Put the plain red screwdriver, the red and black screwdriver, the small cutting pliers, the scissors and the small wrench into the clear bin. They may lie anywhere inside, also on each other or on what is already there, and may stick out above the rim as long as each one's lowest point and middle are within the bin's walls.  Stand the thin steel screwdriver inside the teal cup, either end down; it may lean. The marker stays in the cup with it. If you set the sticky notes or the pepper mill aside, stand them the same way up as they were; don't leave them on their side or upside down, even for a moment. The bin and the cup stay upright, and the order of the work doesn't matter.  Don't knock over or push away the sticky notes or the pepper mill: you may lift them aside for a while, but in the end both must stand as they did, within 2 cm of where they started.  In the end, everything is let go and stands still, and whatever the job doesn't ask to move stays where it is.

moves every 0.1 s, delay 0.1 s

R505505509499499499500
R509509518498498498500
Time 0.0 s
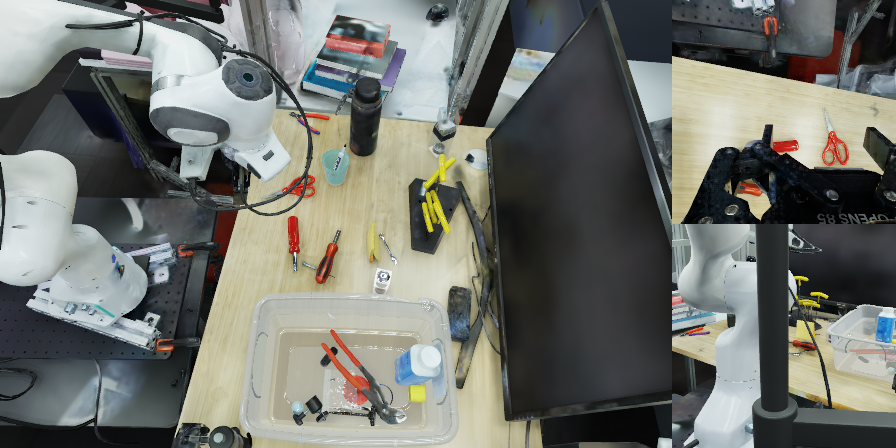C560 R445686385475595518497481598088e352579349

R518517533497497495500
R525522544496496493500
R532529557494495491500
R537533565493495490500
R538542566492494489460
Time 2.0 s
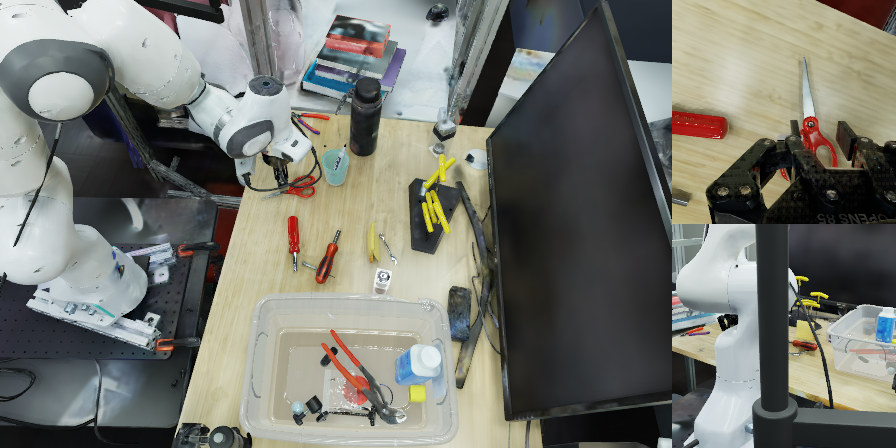C560 R459738421498600500479499598042e401589368

R506499502
R505500502
R504500502
R502501501
hold
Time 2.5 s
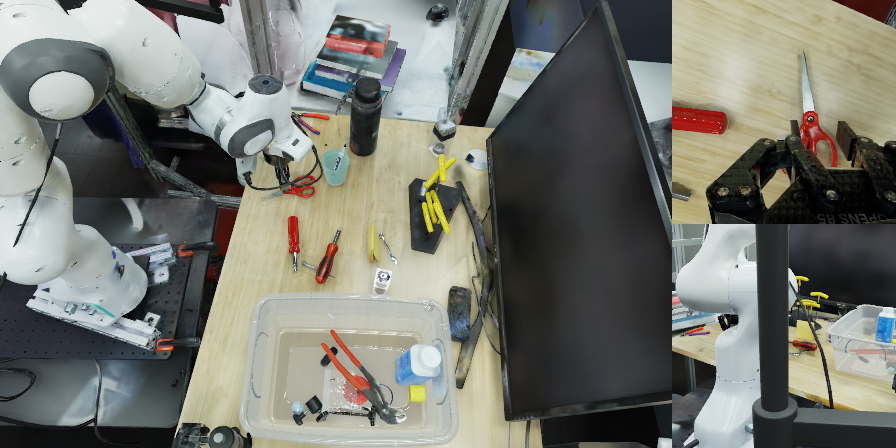C560 R461738422500600500480500598042e401589368

hold
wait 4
R500502500500499500500
R501505500500498499500
R501507500500497500500
R501509500
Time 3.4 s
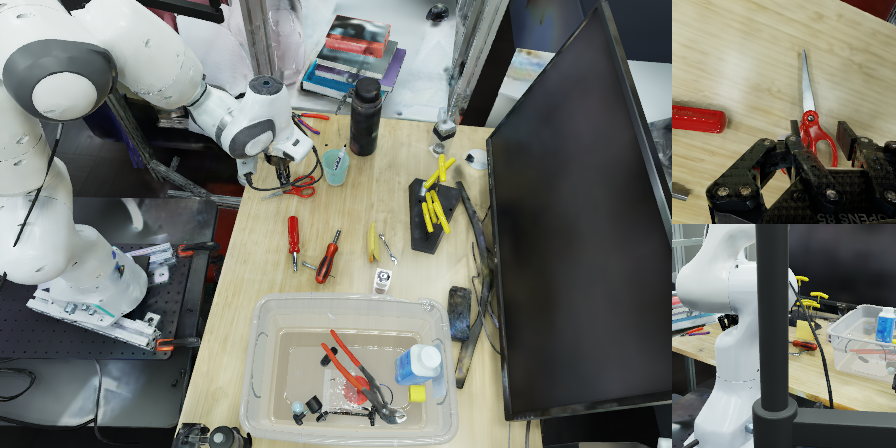C560 R461739422500600500479500598042e402589368

R500510499500497500500
R500510499500497500500
R500510499
R499510499
R499510499
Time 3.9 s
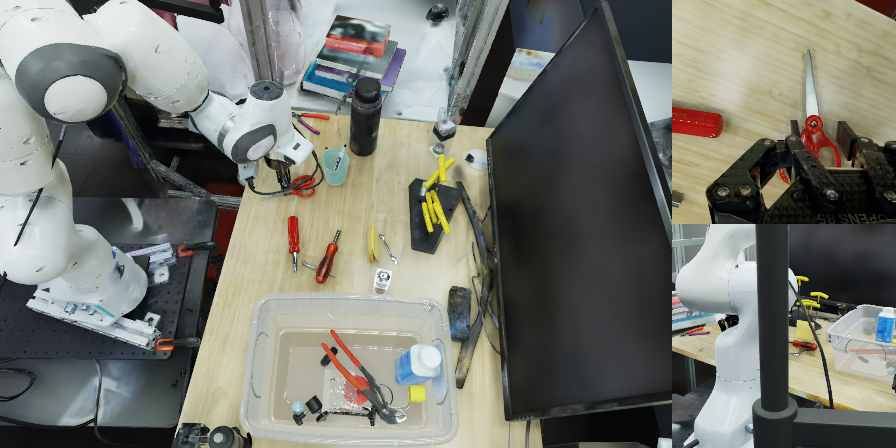C560 R461742422500600500477500597042e404591369

R499510499
R499510499
R499510499
R499509500
R499509500
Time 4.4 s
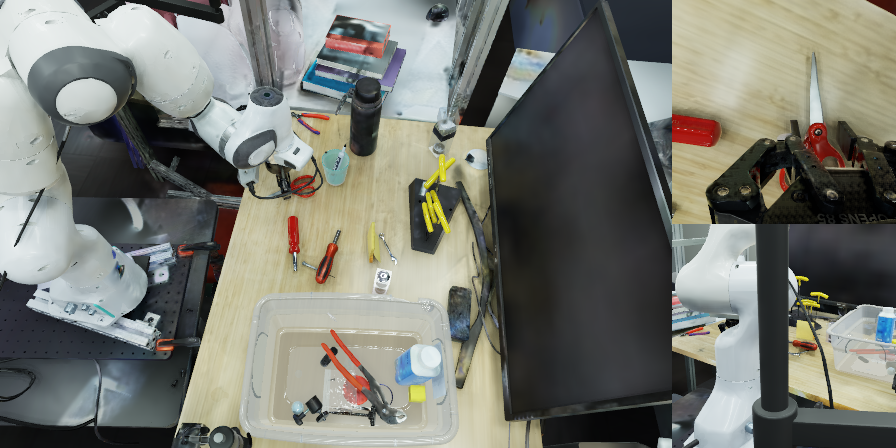C560 R460746421500600500476500597042e406592370

R500500500
hold
hold
hold
R500500500500500500460
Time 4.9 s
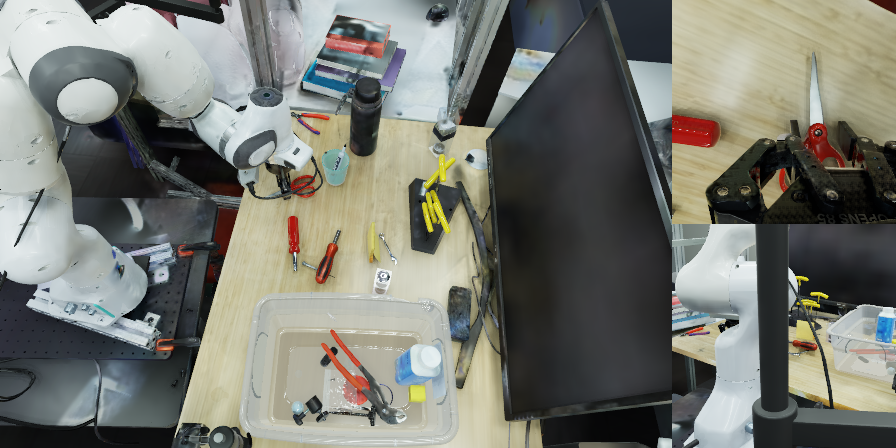C560 R460746421500600500476500597042e407593370

R500499500500500500460
R499500500500500500462
R498500499500500501471
R497501499500500501479
R497501499500500501479
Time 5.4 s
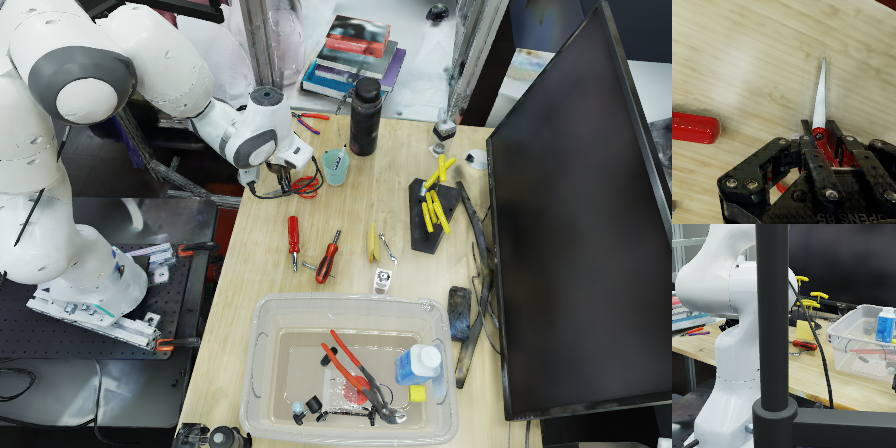C560 R461746421501600500476500597021e406592370

R497501499500500501479
R497501499
R497501499
R497501499
R497501499
R497501499
R497488499
R497476498
R497455489499501500490
R497436479
R496425456498506499490
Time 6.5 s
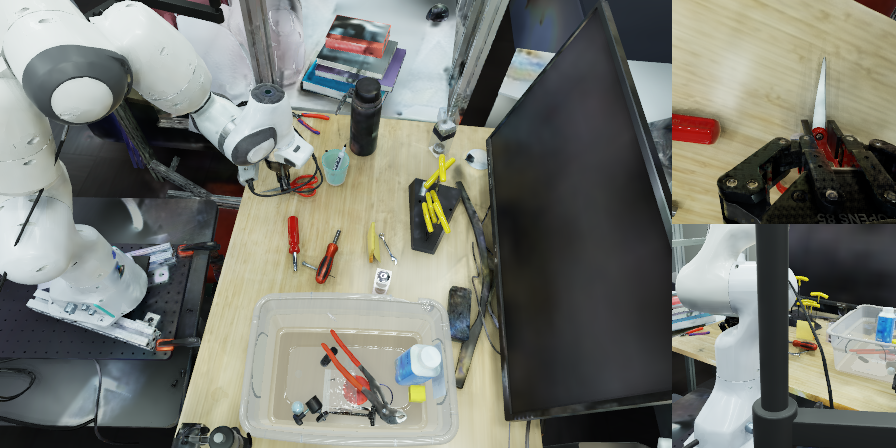C560 R461742422499600501478499598021e403590369

R492421436497510498490
R488430417496514498490
R484440407496516498490
R484451402496518498490
R485458400496520498490
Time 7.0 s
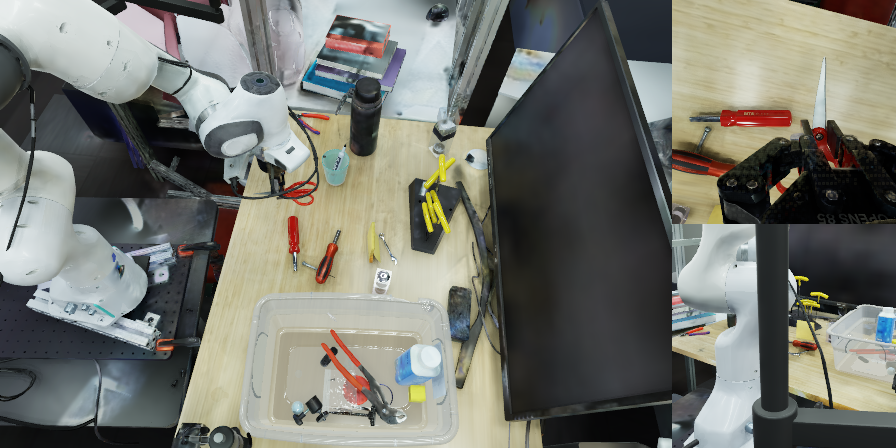C560 R461721400498600498495502600021e382580359

R490462401497521498490
R495464403497521498490
R504465405497521499490
R511466406496521499490
R520467408496521500490
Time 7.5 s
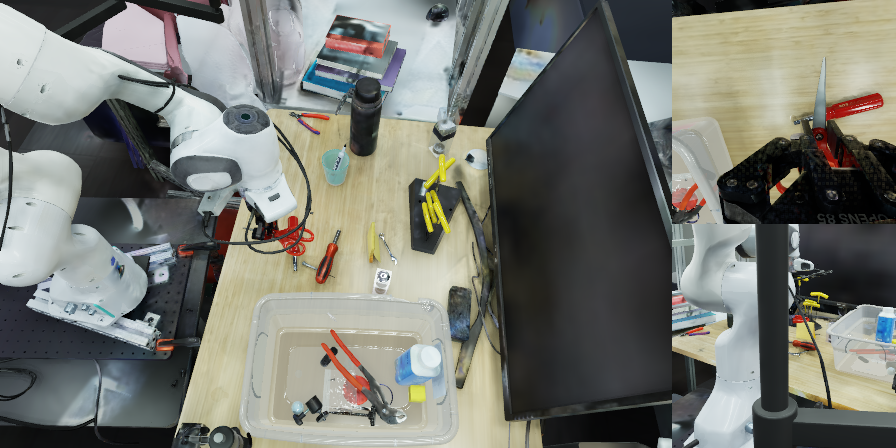C560 R461710364498600495524505597021e365578353

R528467410496521500490
R538467414496522501490
R546469416495522502490
R551477417495522503490
R555485417496522504490
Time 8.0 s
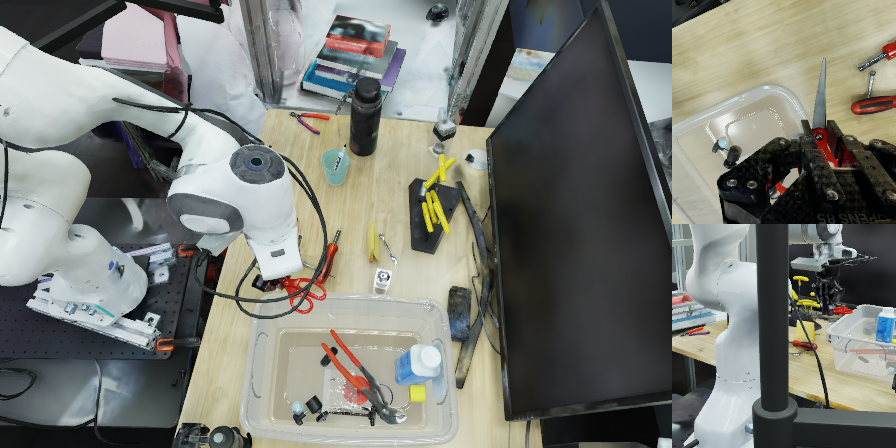C560 R471700332498600493550507586021e368578350

R551509420496521504490
R546529423496521505490
R531553441497516505490
R521568458497512504490
R512570476497507502490
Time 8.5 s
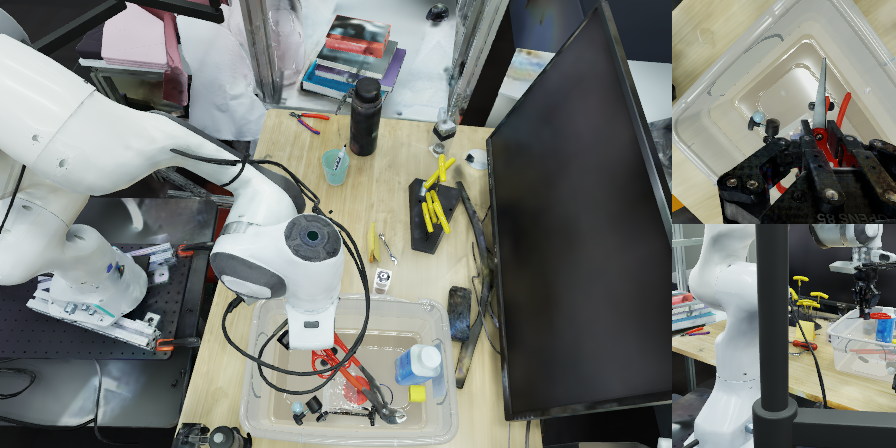C560 R484707307491599493569511572021e389582343

R505566487497504500490
R503552493497502499490
R500541494497501498490
R499529495497500498490
R499520495497500498490
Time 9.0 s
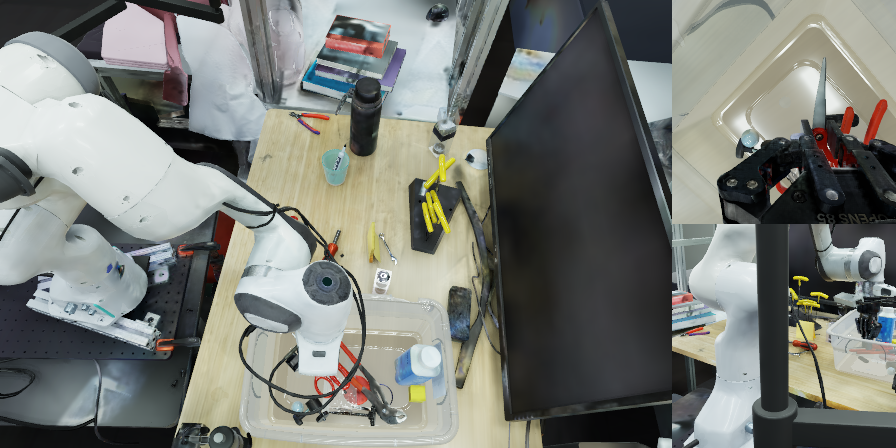C560 R484731304489599493572513568021e406589338

R500513495497500498490
R501509495497500498490
R501505495497500498490
R501503495498500498490
R502500495498500498514
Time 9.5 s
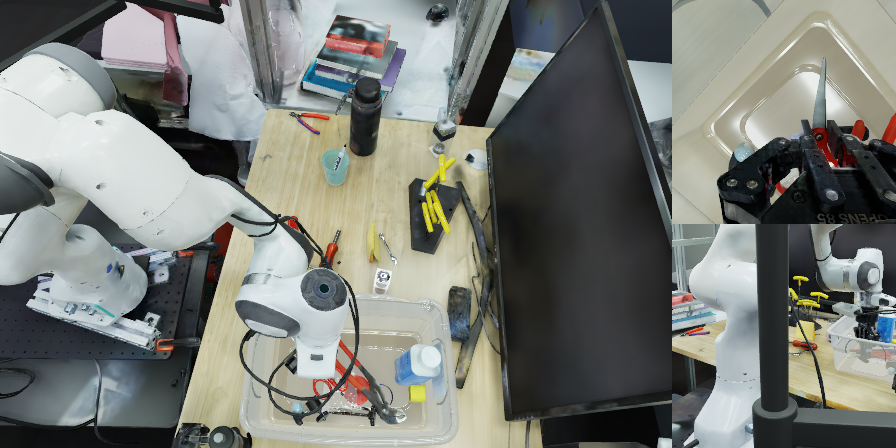C560 R483738304489599492572513569021e409592337

R502498495498500498514
R503496495498500498514
R503496495498501498506
R502496495
R502496495
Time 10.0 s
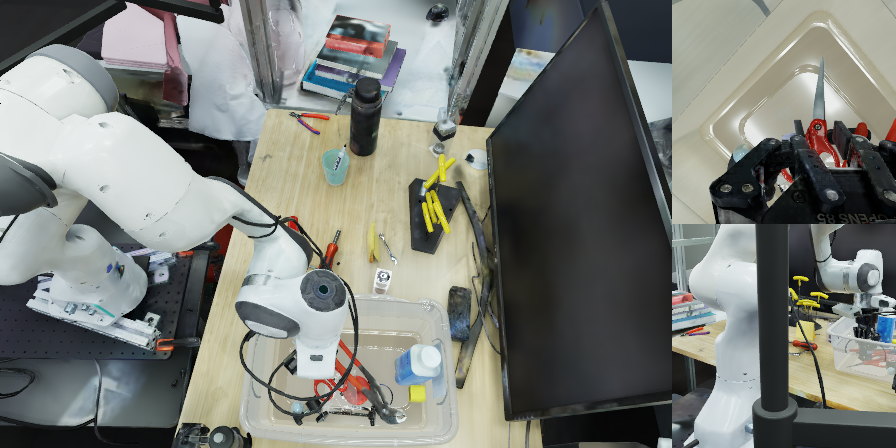C560 R483739304489599492572513568035e410592337

R501496496
R500497497
R500497499
R499497501
R499497501
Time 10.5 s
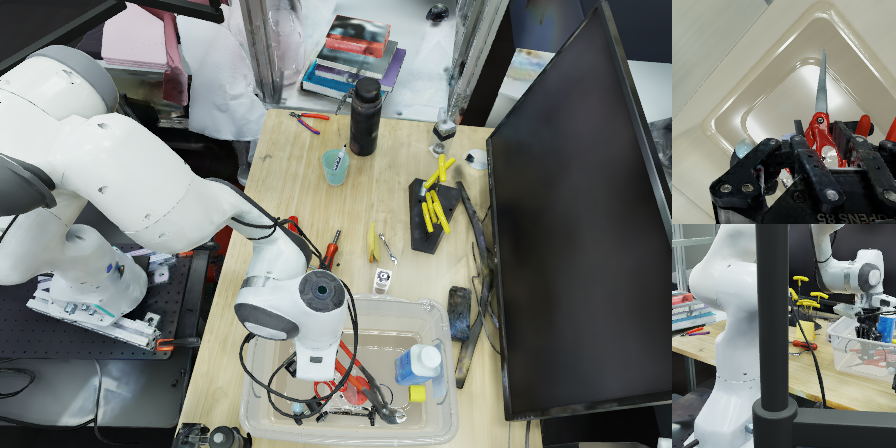C560 R484738303490599491572513568035e410592337

R499497501
R499497501
R499498500
hold
hold
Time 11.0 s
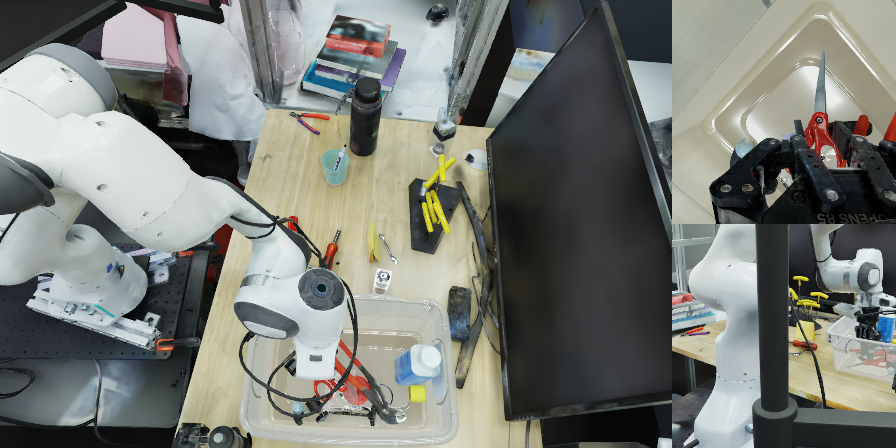C560 R484738303491599491572513568035e409592337

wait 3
R500488500
R500476500
R499456500
R497440501
R496423507500499502540
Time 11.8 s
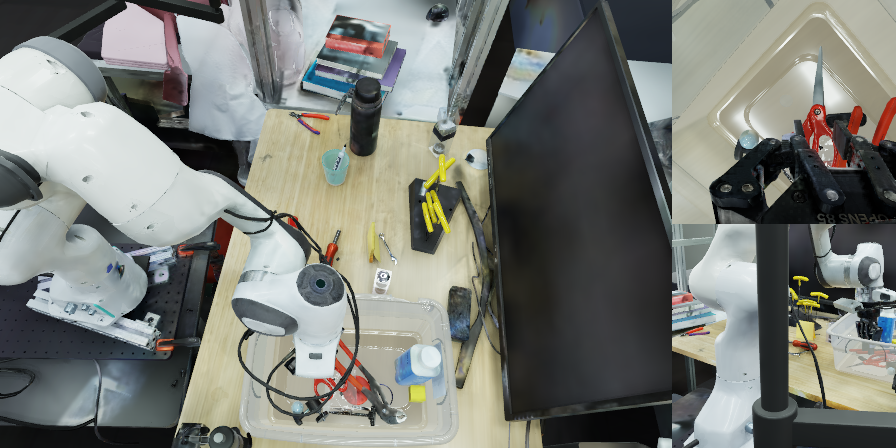C560 R485732303492599490573513567035e405589338

R495413512501498502540
R495413528502497502537
R496417542503496502528
R496436563504495502519
R497453579505495502510
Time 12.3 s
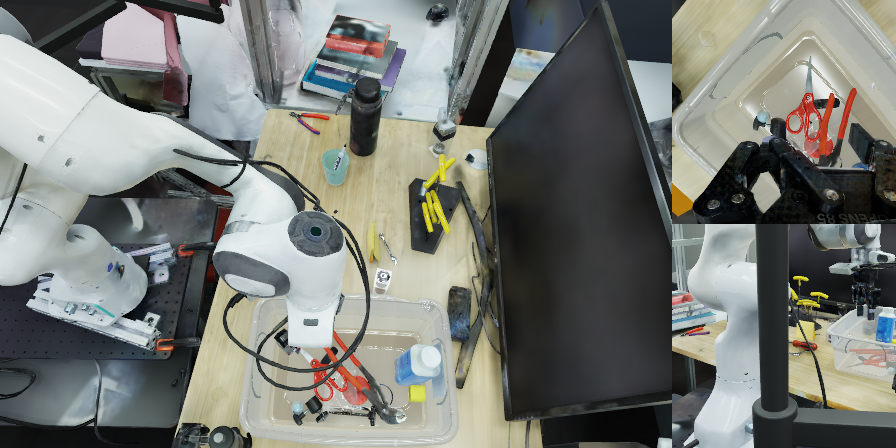C560 R484702309491599490571513569069e387581344

R497475590505495502500
R495491594505495503500
R493502595505495503500
R493507594506496503500
R493508593506496503500
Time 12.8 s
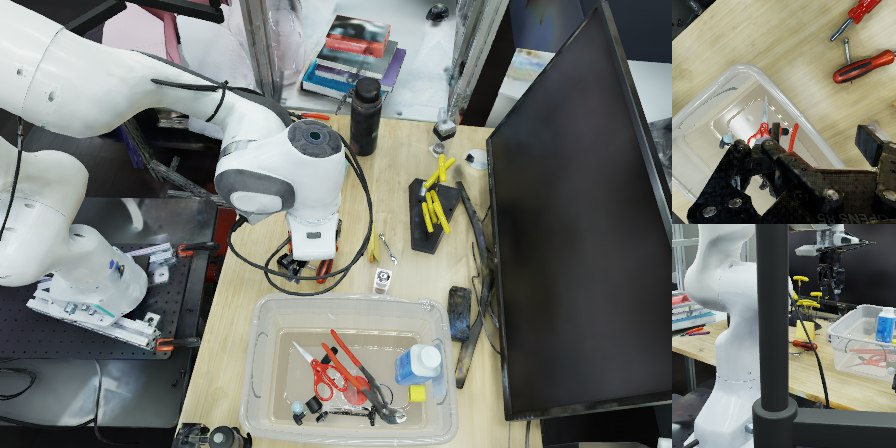C560 R483694342492599492566511575075e378579350

R494507593506496503500
R495506593505495503500
R496507594505495503500
R499509595506495504500
R502510596506495504500
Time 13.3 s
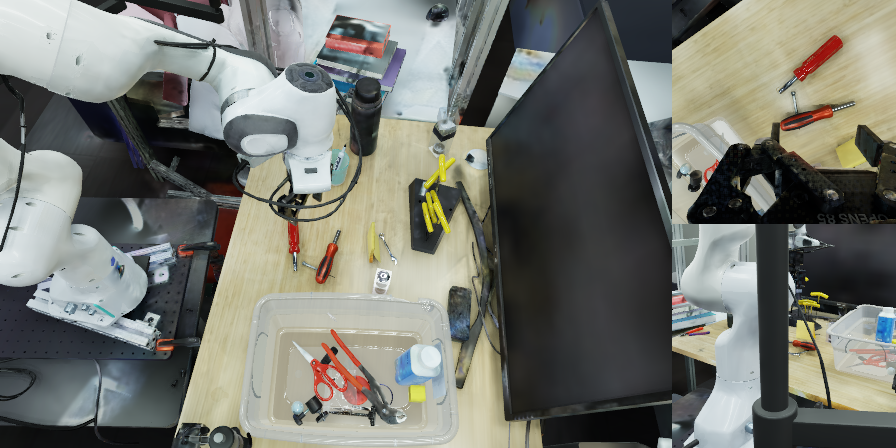C560 R479696376491599496560509580075e379579354

R506510597507496504500
R507511599507496504500
R508512601507496504500
R508512602507495505500
R508512604507495505500
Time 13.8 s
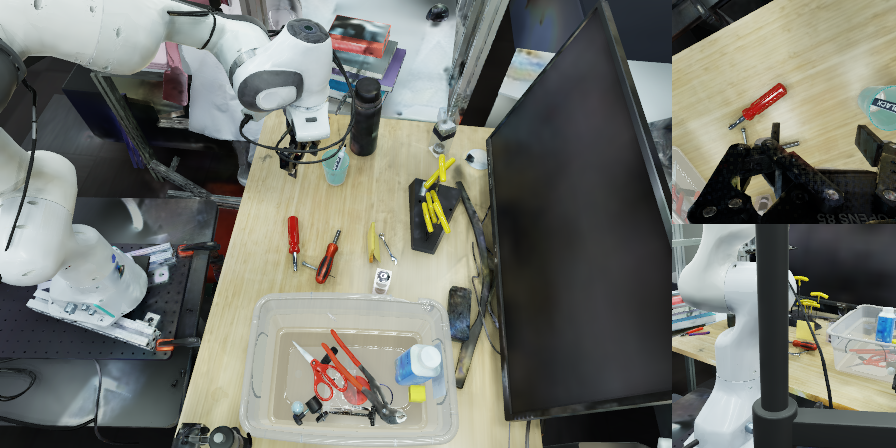C560 R476698408489599499553507584075e386581360

R508512604507496505500
R508513604506496505500
R508513603506496506500
R508513602505495506500
R507514601504495506500
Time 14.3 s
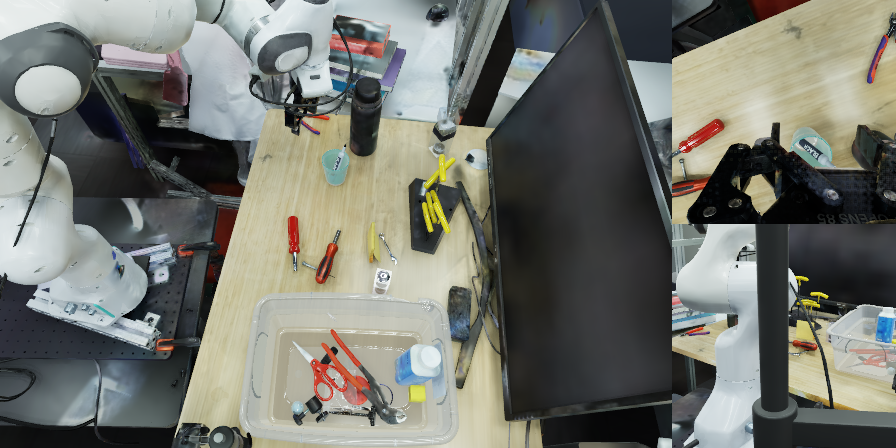C560 R475700444488599504547502588075e399588369

R505520599503496506500
R504526597503496506500
R502541587503497506500
R501554576503497507500
R501564555502498506500
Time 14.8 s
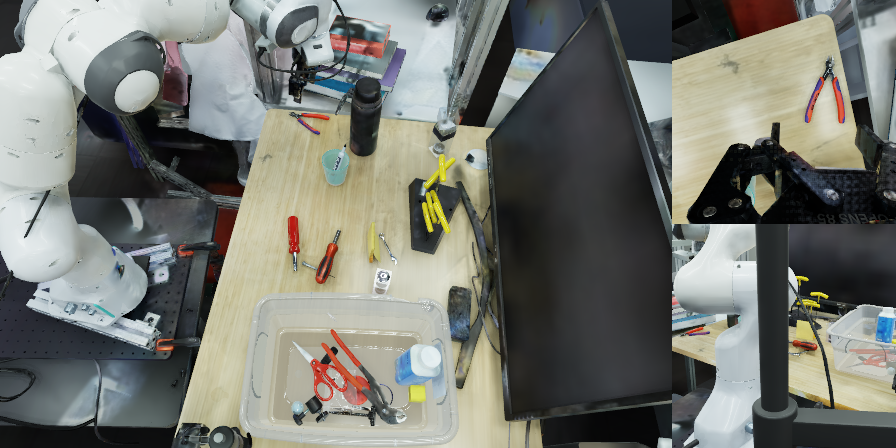C560 R473707476486599507541499591075e411601383

R502569540502499505500
R503565525502500504500
R504559515502501502500
R504549509
R504541505
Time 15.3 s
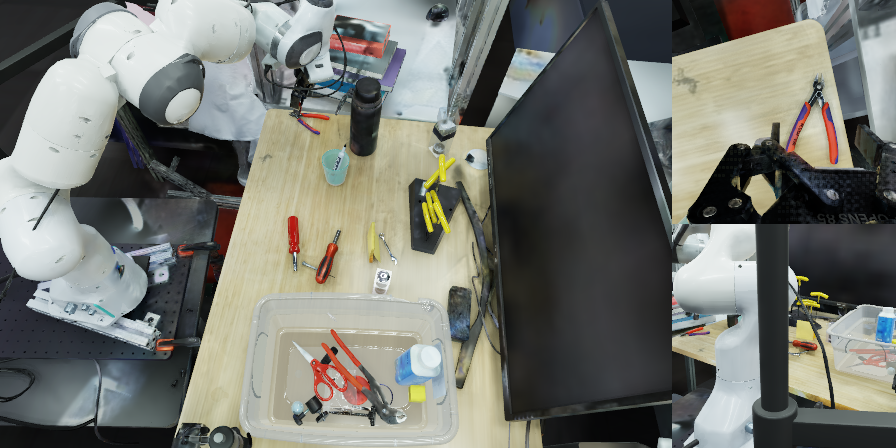C560 R470730486481598507539501592075e419616392

R503532504
R502526503
R502518503
R502512503
R502509503
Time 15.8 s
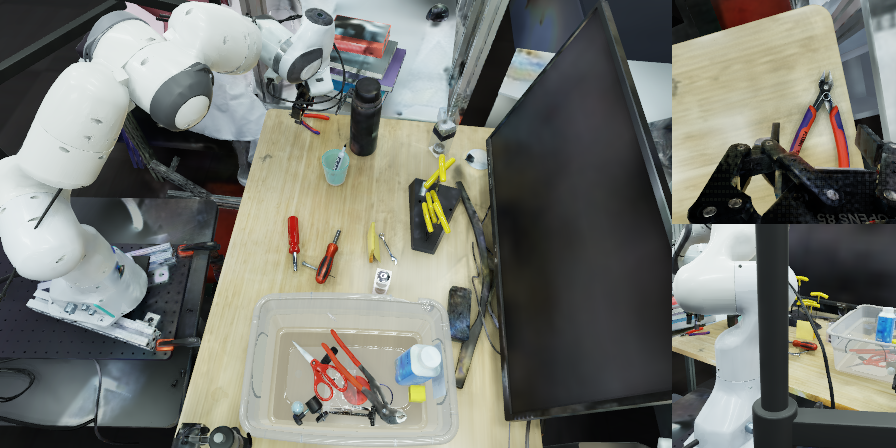C560 R470739486481598508540500592075e420620393

R502507503
R502507503
R502505503
R501503503
R501500503
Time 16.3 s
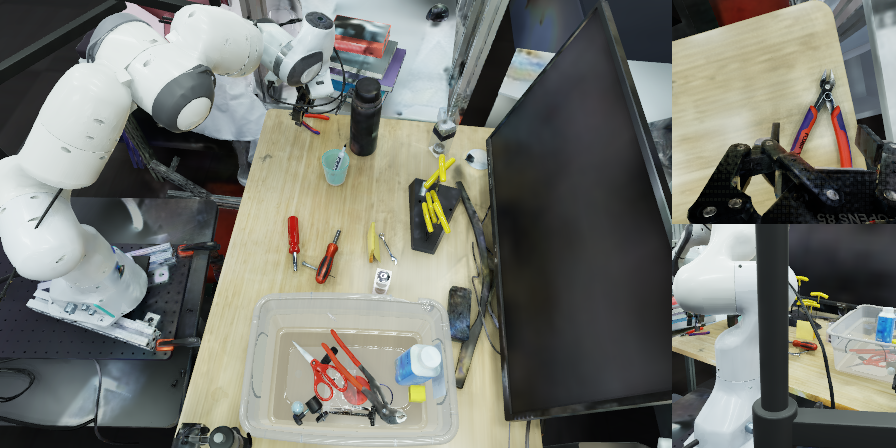C560 R470741486481598508540500592075e421621394

R501499503
R501498503
R500499502
hold
hold
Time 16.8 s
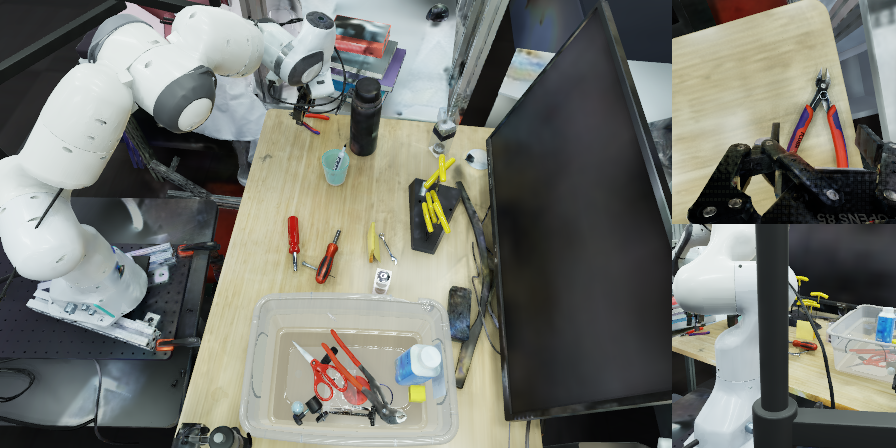C560 R471741487482598509540499591075e421622394

hold
hold
hold
hold
R498505504499501501500
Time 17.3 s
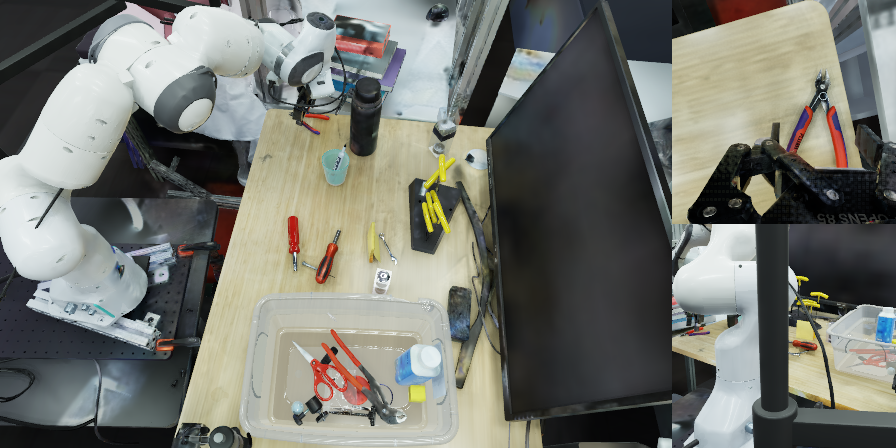C560 R471741487481598509540499592075e421622394

R496510509499503501500
R496514508
R496516506
R498511503
R501506502499503500500
R502502502500503500500
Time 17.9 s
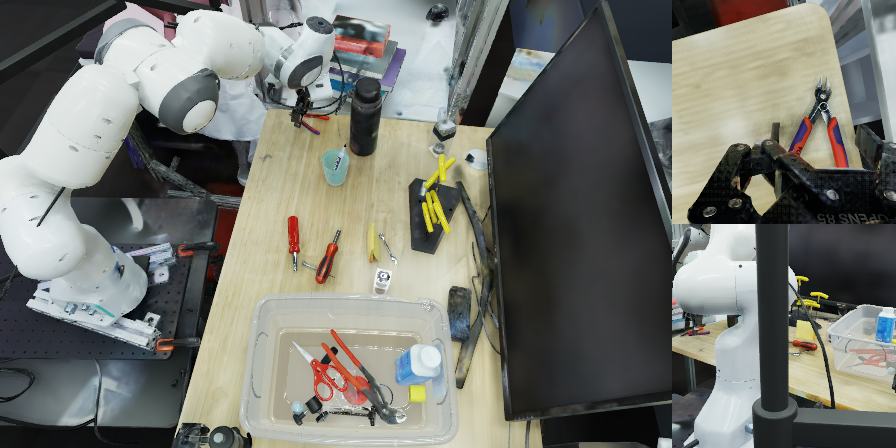C560 R469745489480598508540500592075e421625396

R502500502500503499500
hold
hold
R501500501500503500495
R501500501500502499495
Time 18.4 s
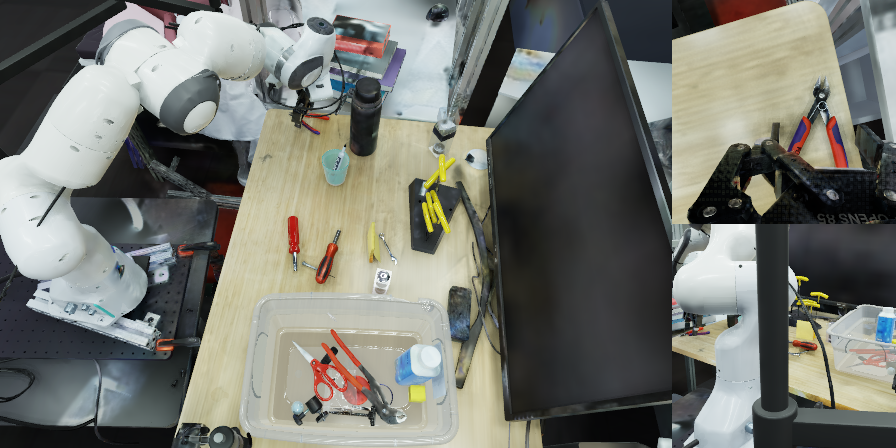C560 R469745489480598509541500591074e422625396

R501501501500501499490
R500501501500500499493
R500501500500500500483
R500502499500500500488
R501502499500500500460
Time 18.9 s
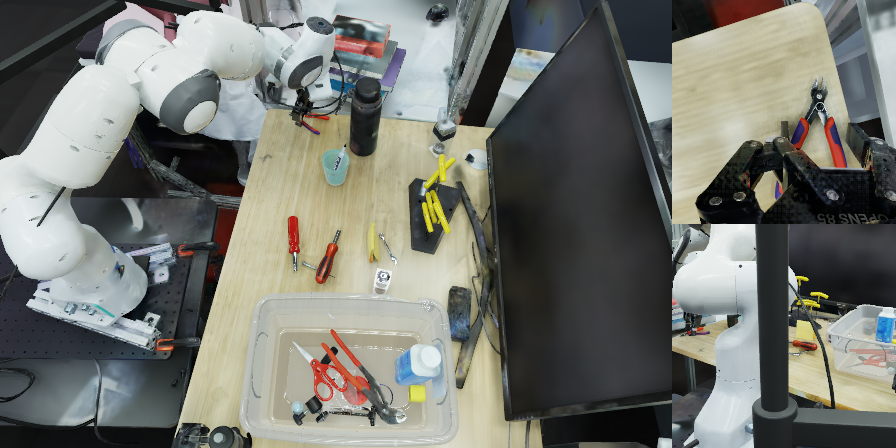C560 R469745490480598509542500591055e421625397

R501501499500500500460
R501501499500500500460
R500501498499500500460
R499502497499500500467
R499502497499499500467
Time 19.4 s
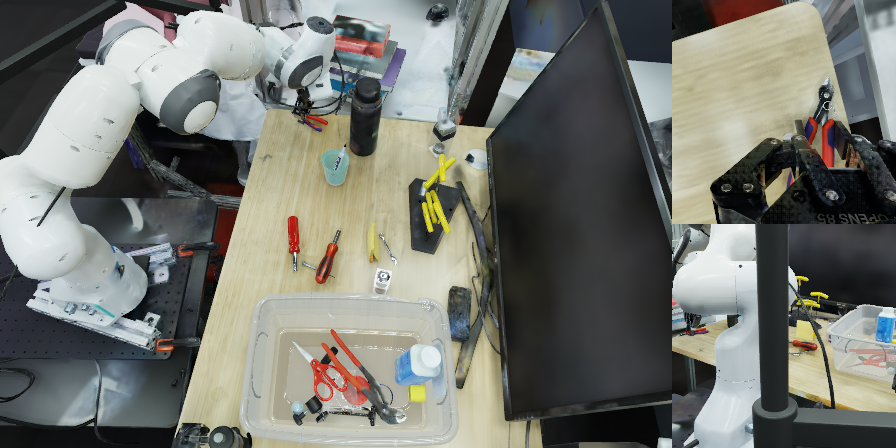C560 R470745490481598509543500590033e421625396

R499502497499499500467
R499502497
R499502497
R499502497
R499502498
R499502498
R499502497
R499502497
R499502497
R499502497
R499502497
R499502497
R499502498
R499490496
R498478495
R493463480
R488448466499500500490
R478442442498501501490
R468441423498501502490
R460449409498501503490
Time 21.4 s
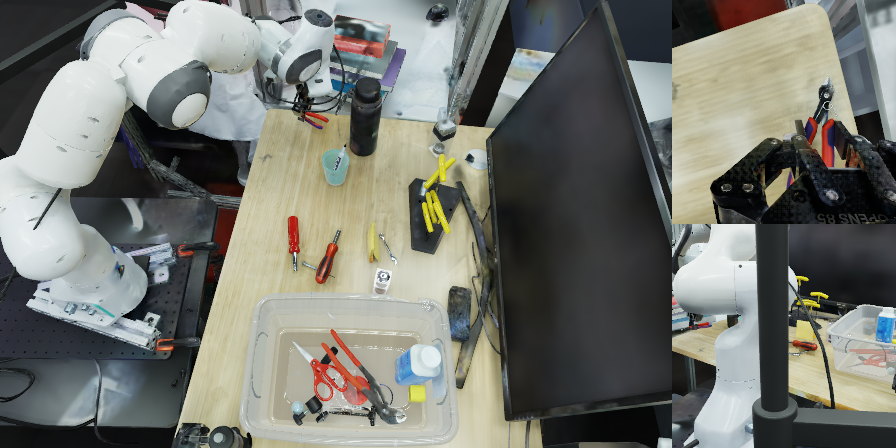C560 R470736484482598509544500590033e419616391

R455457401
R454464398500500501490
R453468398500500500490
R453469399
R454469401500500499490
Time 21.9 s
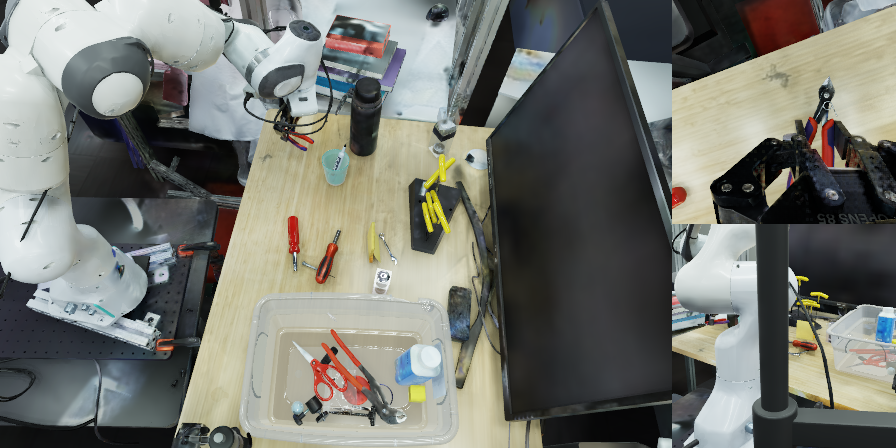C560 R460725451478597506547505588033e406595375

R456469403500500499490
R458470403500501498490
R464470402
R469470401500501498490
R477470400
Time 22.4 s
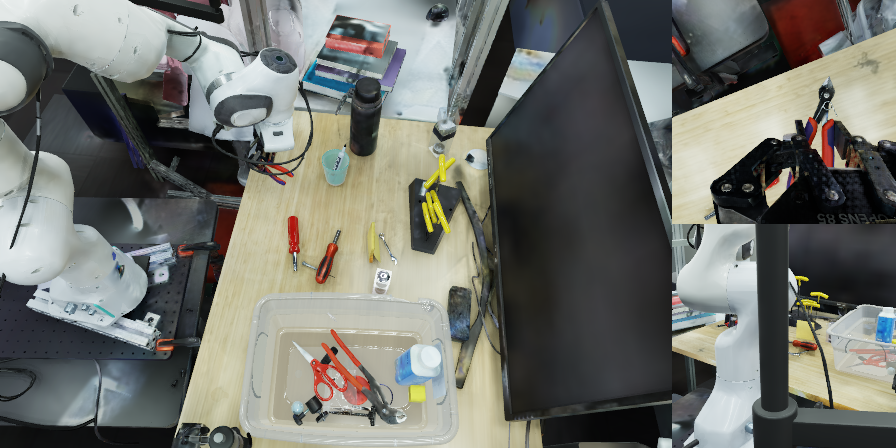C560 R450718418477597505549507587033e385582362

R484469402500501500490
R494470405
R502471407500500501490
R512473410500500501490
R519474412
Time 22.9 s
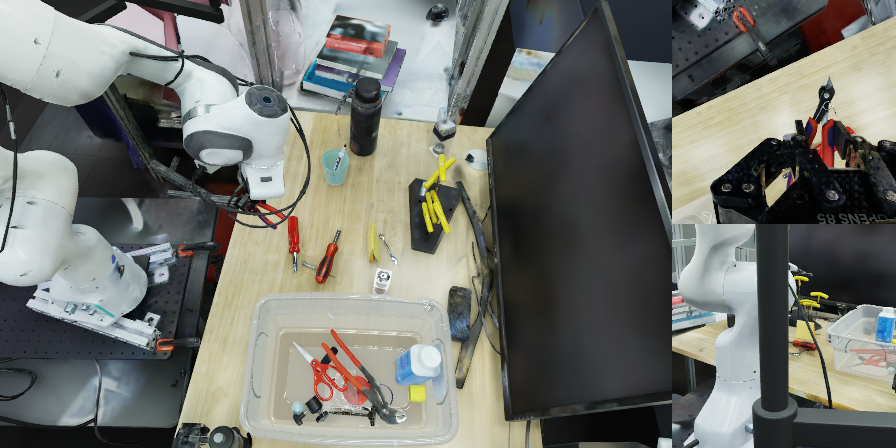C560 R450709382478597504553508584033e369578354

R525475416500499501490
R531475419500499502490
R535475421500499502490
R538477421500499503490
R540479420500499504490
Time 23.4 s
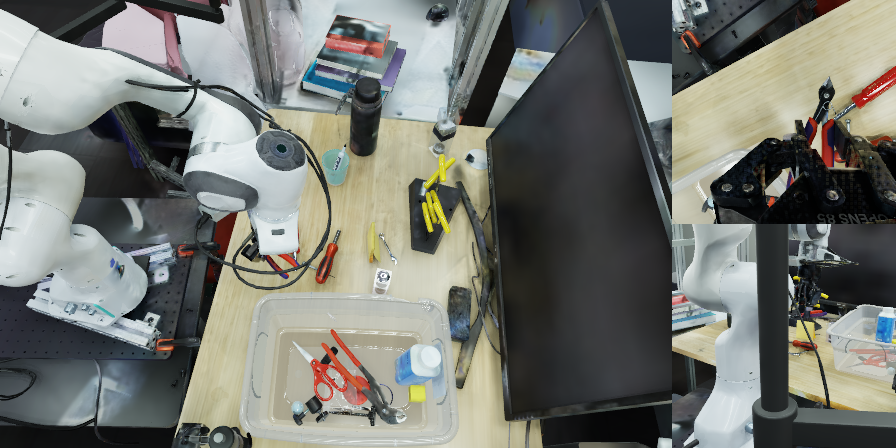C560 R461701349479598503556509582033e370578350

R542481420500499504490
R543488419500499504490
R543494418500498504490
R536516425500498504490
R530536431501498504490
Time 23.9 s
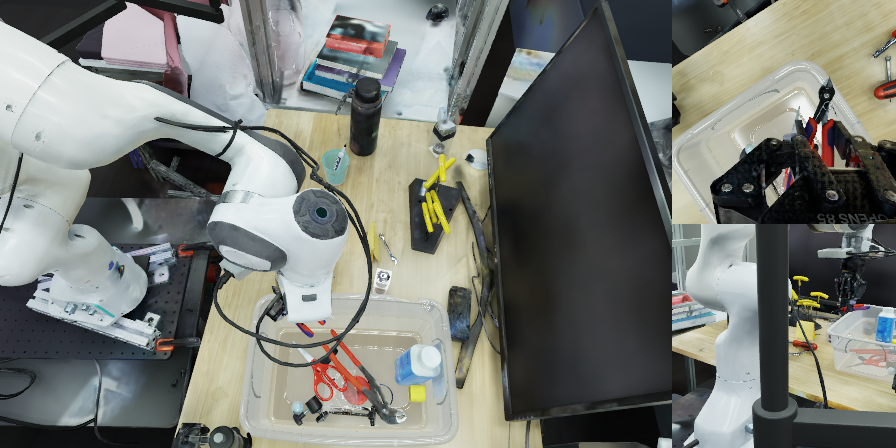C560 R475697318478598502559512580033e384580345

R518556451501498504490
R512568467501497503490
R505568485501497501490
R501563496501496500490
R499550501502497499490
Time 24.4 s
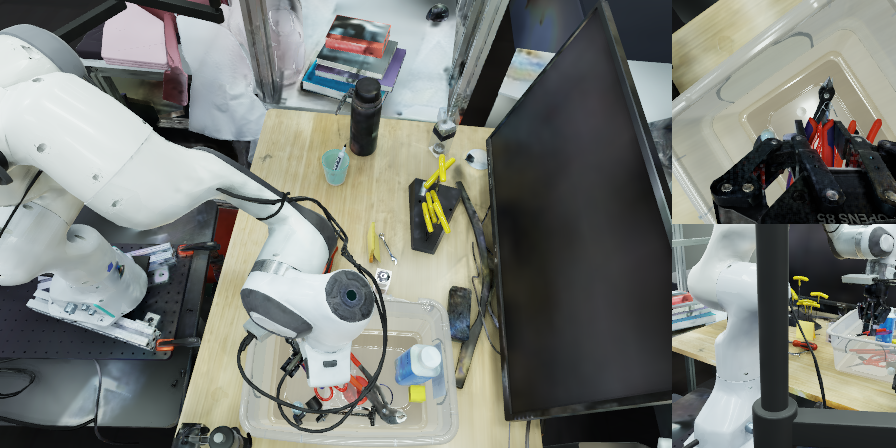C560 R479718302473596501559515579033e403588339

R497540503502497498490
R497529505502497498490
R498522505503497498490
R499515506503497498490
R500511506503498497490
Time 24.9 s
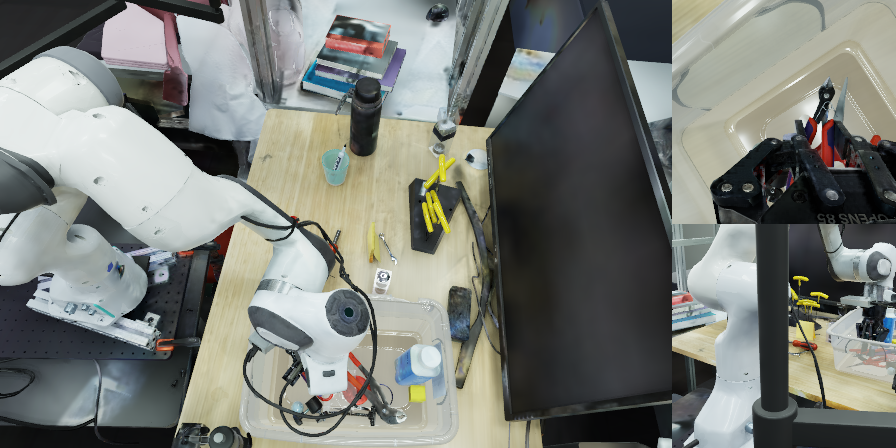C560 R477734302472596500558517580033e411593337

R501507507503498497490
R500505507503498497490
R501502507503498498533
R501501507503498498533
R502499507503498498533
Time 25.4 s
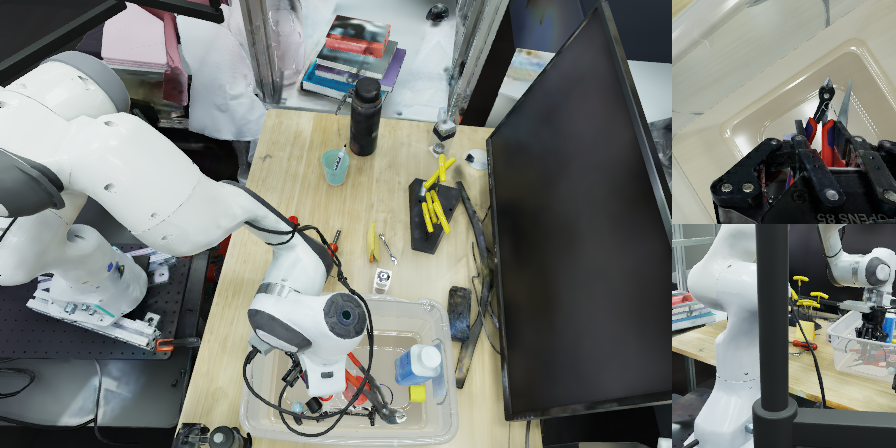C560 R477737302472596500558517580037e412594337

R502499506503498497525
R502499506503498497516
R502499507503498498507
R501498506503498498500
R500498504
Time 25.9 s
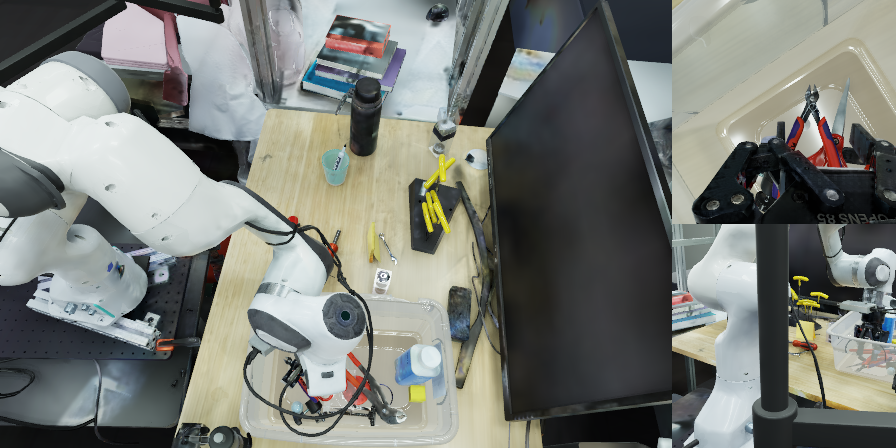C560 R477737302473596501557515581066e412594337

R499498502
R498497501
R498497500
R499496500
R500497500
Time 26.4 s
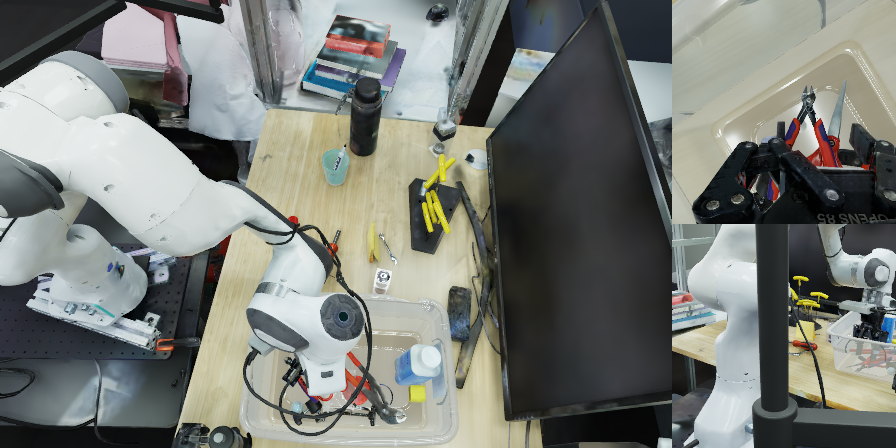C560 R477737303474597502556513582066e412594337

hold
hold
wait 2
R500489500
R500476500
R499456500
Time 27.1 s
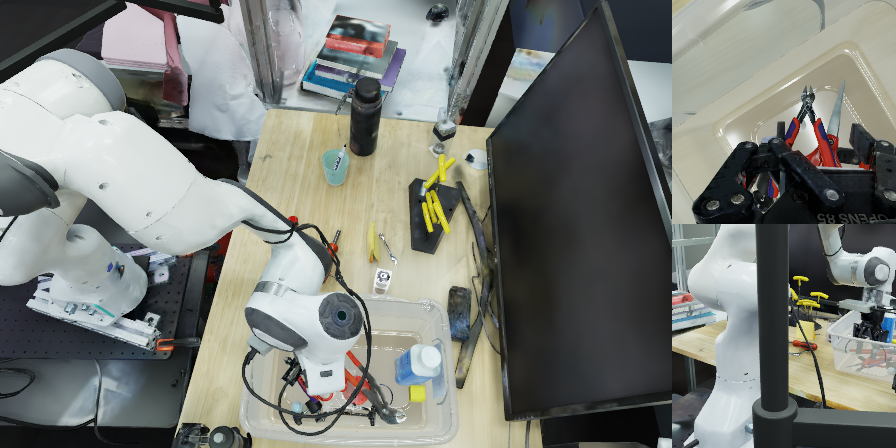C560 R478736303475597502556513582066e410592337

R497439501
R496422506500502502492
R496411510499503501492
R496414528498509500495
R496421545497516498500
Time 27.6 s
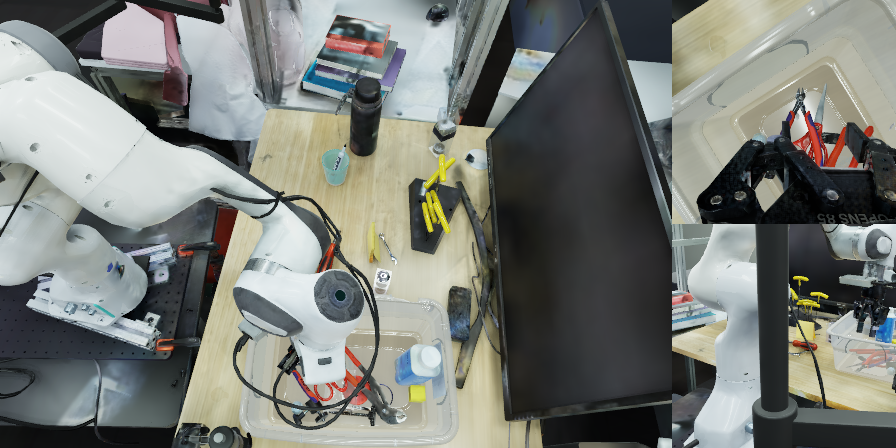C560 R478713306477597504558510581058e398585340

R495445567496522497500
R493467583497525496500
R490490591497527496500
R489505592496529495500
R492514590495530494500
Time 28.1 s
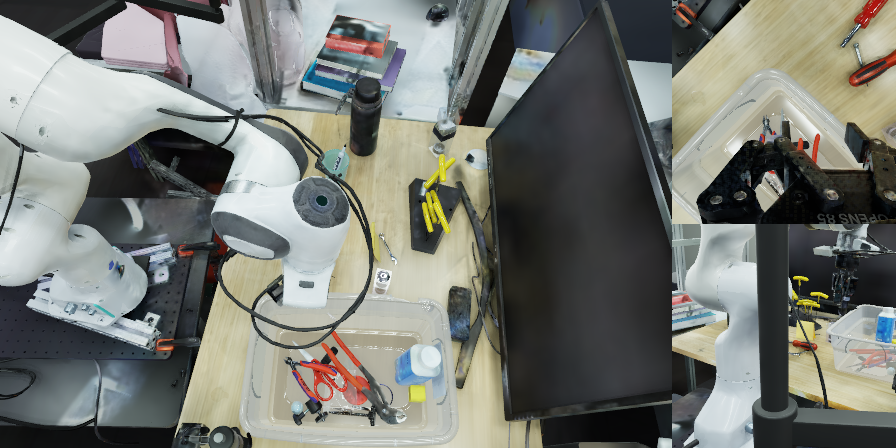C560 R478696332484598507576508564058e381579347

R493517589495531493500
R494522587495531493500
R494525585495530493500
R492535576495528494500
R491543569495526495500
